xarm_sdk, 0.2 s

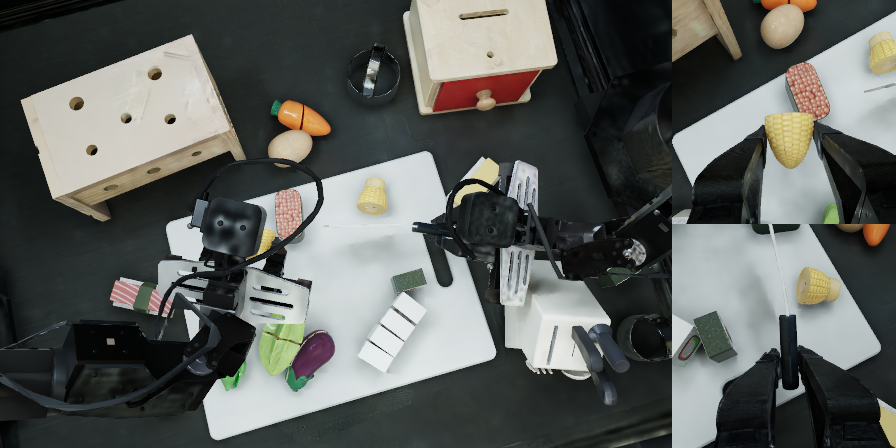R -26 -151 61, 36 62 -69, 91 -40 11, 12. L 17 57 81, 58 -31 -75, -46 -89 1, 35. Camera -115 -7 725, 19 -4 -98, -28 -96 -1
right.set_servo_cartesian([-26.3, -151.2, 61.0, 170.6, -45.3, 72.7])
right.set_gripper_position(142)
left.set_servo_cartesian([16.7, 57.4, 81.4, 179.4, -41.2, -26.9])
left.set_gripper_position(428)

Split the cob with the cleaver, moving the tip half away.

right.set_servo_cartesian([-25.5, -140.4, 65.0, 163.5, -43.3, 84.7])
right.set_gripper_position(0)
left.set_servo_cartesian([24.9, 90.3, 69.2, 180.9, -42.3, -28.3])
left.set_gripper_position(367)
